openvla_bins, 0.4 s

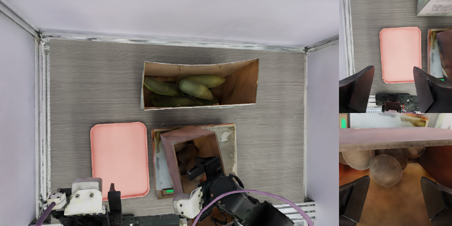R 87 179 601, -59 -9 81, -18 -96 -23, 83. L -162 165 453, -12 -67 73, 99 0 17, 65. Camera 852, 17 1 -99

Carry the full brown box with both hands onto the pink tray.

138 128 82 152 93 135 244 128 128 128 128 128 128 189
